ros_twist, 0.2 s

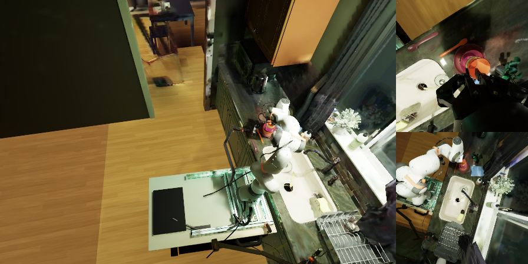R 290 568 177, 3 14 -99, 45 88 14, 25. Camera -558 -589 1702, 7 60 -80, 99 -12 0

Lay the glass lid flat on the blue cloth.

twist: {linear: {x: 0.047, y: -0.090, z: 0.096}, angular: {x: -0.11, y: -0.15, z: 0.10}}
gripper: {position: 0.038}
